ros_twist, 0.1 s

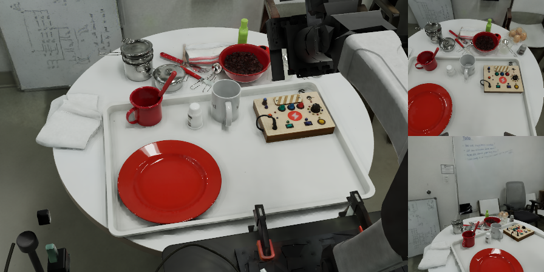R 343 -3 406, 77 0 -64, 1 -100 1, 70. Camera -277 288 947, 67 -13 -73, -20 -98 0

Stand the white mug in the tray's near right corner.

twist: {linear: {x: 0.062, y: 0.001, z: -0.077}, angular: {x: 0.00, y: 0.05, z: 0.00}}
gripper: {position: 0.068}
